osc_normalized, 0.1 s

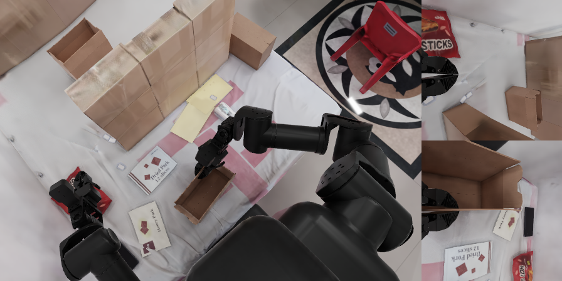R 307 -97 142, -9 64 -76, 99 15 0, 3. L 578 210 183, 79 -16 -59, -17 -98 4, 0. Camera 170 -21 1101, 20 -19 -96, -68 -73 0

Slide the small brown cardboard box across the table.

[-0.039, -0.105, 0.001, 0.010, 0.002, -0.201, 1.00, 0.000, 0.000, 0.000, 0.000, 0.000, 0.000, 1.00]
